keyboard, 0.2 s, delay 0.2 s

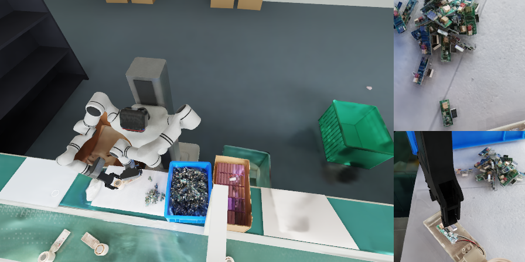R -494 1115 410, 59 80 -8, -14 0 -99, 52. L -384 1104 462, 0 100 1, -97 0 -26, 43. Camera 1197, 0 81 59, 100 0 0

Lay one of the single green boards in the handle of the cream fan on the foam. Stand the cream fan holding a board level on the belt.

R> d2 r2 x40 L> d25 r1 w3 i1 e17 z19
